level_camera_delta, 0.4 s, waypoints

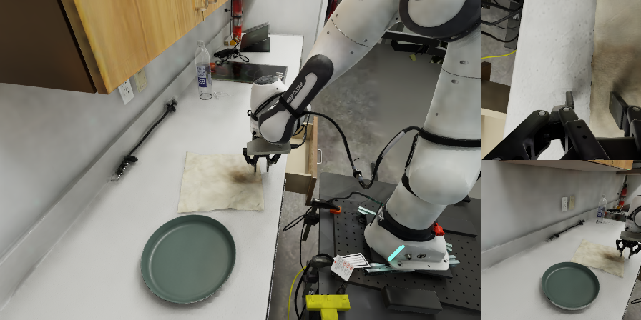R 77 659 697, 1 100 -1, -100 1 -3, 40. Camera 870, 0 66 75, 100 0 0

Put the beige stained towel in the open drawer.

R495522505501500501499
